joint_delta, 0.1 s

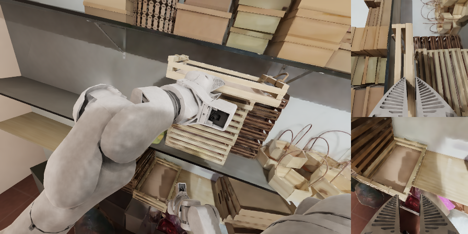R joints -77 6 10 -122 14 -56 -19, 415 -338 153, 54 -22 -81, -37 -93 1, 52. L joints 18 -1 59 -141 71 20 -63, 362 -325 828, 44 -90 1, 2 0 -100, 20. Base. Head -29 31. Camera 61 -2 925, 74 -48 -46, -44 -87 20

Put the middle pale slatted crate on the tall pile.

R540530487552486526469501 L459480498597458495566480 B500500500 E500499
